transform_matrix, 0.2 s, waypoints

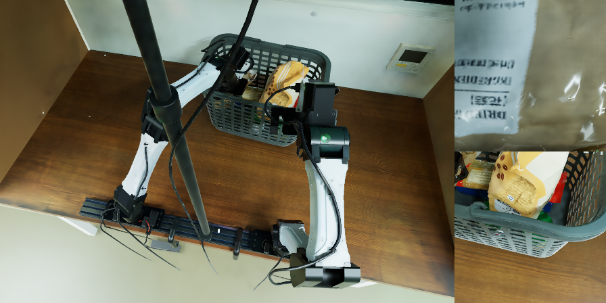R 265 -206 358, 74 12 -66, 16 -99 0, 118. L 523 10 140, 48 -13 -87, -25 -97 0, 60. Camera -222 -116 963, 49 10 -86, 20 -98 0
right matrix: 0.653 0.159 0.741 0.265 0.102 -0.987 0.123 -0.206 0.751 -0.004 -0.661 0.358; gripper: 0.118
left matrix: 0.842 -0.250 0.477 0.523 -0.216 -0.968 -0.125 0.010 0.494 0.002 -0.870 0.140; gripper: 0.060

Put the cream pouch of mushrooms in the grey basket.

right matrix: 0.653 0.160 0.740 0.265 0.103 -0.987 0.123 -0.206 0.751 -0.004 -0.661 0.358; gripper: 0.119
left matrix: 0.839 -0.250 0.483 0.523 -0.216 -0.968 -0.126 0.009 0.499 0.001 -0.866 0.143; gripper: 0.085
